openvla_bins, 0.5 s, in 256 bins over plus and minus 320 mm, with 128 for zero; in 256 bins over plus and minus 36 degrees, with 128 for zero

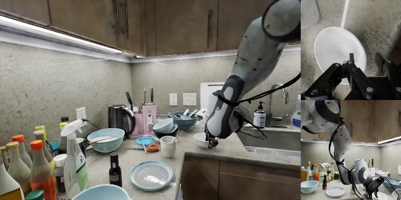R 331 246 828, 8 81 58, -2 59 -81, 47. Camera 585, -4 -99 -16

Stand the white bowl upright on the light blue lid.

128 128 128 128 128 128 132
